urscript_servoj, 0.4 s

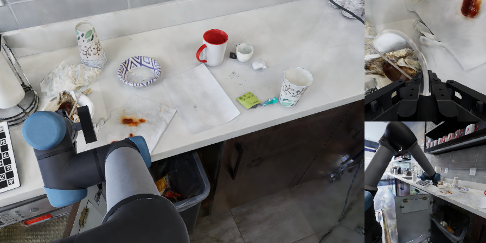R joints -178 -61 102 -167 -91 91, 720 155 57, 58 0 -82, -82 -1 -58, 7. Camera 151 8 759, 57 -19 -80, -31 -95 0
servoj([-3.1058, -1.0631, 1.7844, -2.9075, -1.5912, 1.5963])
rq_move(235)

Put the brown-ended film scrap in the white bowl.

servoj([-3.0871, -1.1266, 1.8572, -2.9191, -1.6021, 1.6118])
rq_move(255)
